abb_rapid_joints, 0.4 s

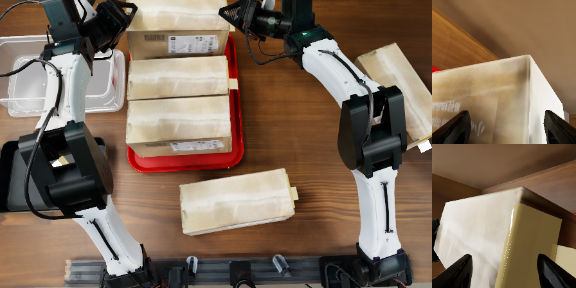R joints 15 139 112 2 -42 47, 590 33 180, 46 83 -32, 22 -45 -87, 51. L joints 13 122 100 -17 37 -37, 583 270 207, 74 -46 -49, 15 -60 79, 57. Camera 34 67 920, 30 1 -95, -4 -100 -2
T_ROB_R: MoveAbsJ [14.8,138.8,112.1,1.7,-42.0,46.8], vmax, fine, tool0;
T_ROB_R: g_MoveTo 51.0;
T_ROB_L: MoveAbsJ [13.4,121.9,99.5,-16.5,36.6,-37.2], vmax, fine, tool0;
T_ROB_L: g_MoveTo 56.5;

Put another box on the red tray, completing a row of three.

T_ROB_R: MoveAbsJ [16.2,138.7,100.2,14.2,-44.9,46.2], vmax, fine, tool0;
T_ROB_R: g_MoveTo 50.8;
T_ROB_L: MoveAbsJ [13.8,121.0,84.2,-3.6,37.6,-37.2], vmax, fine, tool0;
T_ROB_L: g_MoveTo 56.1;
